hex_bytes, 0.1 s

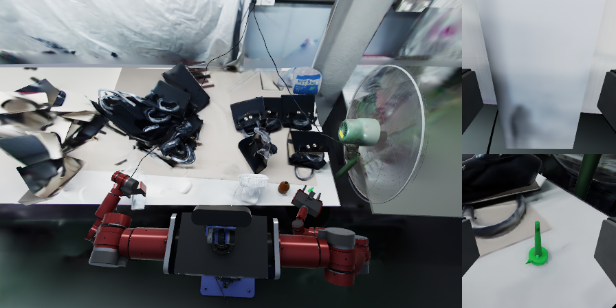R 462 1337 453, 49 43 76, 84 -1 -54, 77. L -560 1379 451, 1 100 0, 99 -1 10, 78. Camera 1424, 0 89 46, 100 0 0

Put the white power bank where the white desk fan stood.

80080080080080080000A800801856800800800000
